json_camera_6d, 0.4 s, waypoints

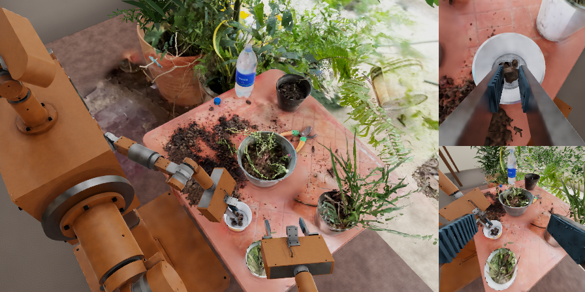R 180 219 915, -7 -47 88, 100 -7 4, 88. L 47 232 1161, 47 62 63, -35 78 -51, 18. Camera 1189, 0 -53 -85
{"right": {"position": [0.180, 0.219, 0.915], "rotation": [-0.041, -0.882, -0.470, 0.997, -0.068, 0.042], "gripper": 0.088}, "left": {"position": [0.047, 0.232, 1.161], "rotation": [0.813, -0.019, -0.582, -0.349, 0.785, -0.512], "gripper": 0.018}}

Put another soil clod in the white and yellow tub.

{"right": {"position": [0.180, 0.219, 0.915], "rotation": [-0.041, -0.882, -0.470, 0.997, -0.068, 0.042], "gripper": 0.088}, "left": {"position": [0.061, 0.253, 1.197], "rotation": [0.815, -0.015, -0.580, -0.349, 0.785, -0.512], "gripper": 0.011}}
